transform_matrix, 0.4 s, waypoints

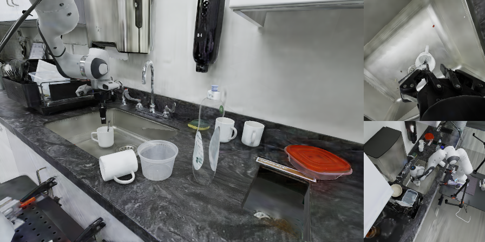R 540 332 130, -1 -1 -100, 58 81 -1, 38. Camera 17 -460 490, 80 49 -36, 54 -84 8
matrix: -0.811 0.585 -0.012 0.540 0.585 0.811 -0.008 0.332 0.005 -0.013 -1.000 0.130; gripper: 0.038

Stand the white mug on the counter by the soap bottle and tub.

matrix: -0.812 0.584 0.003 0.549 0.584 0.812 0.001 0.338 -0.002 0.003 -1.000 0.098
